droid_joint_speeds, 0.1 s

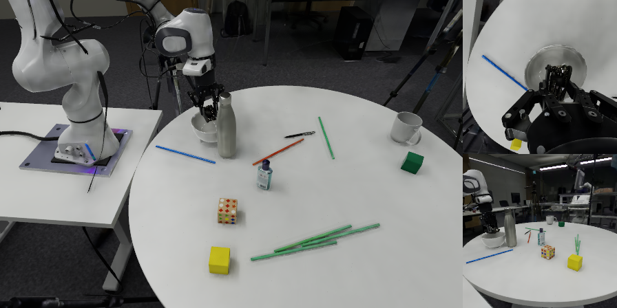R joints 134 15 -111 -155 13 151 72, 400 117 121, 7 -12 -99, 87 50 0, 44. Camera 554 -742 736, -6 72 -69, 100 8 0

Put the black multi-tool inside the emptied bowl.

[-2.03, -0.31, 1.94, 0.03, -0.68, 0.38, 0.54, 0.95]
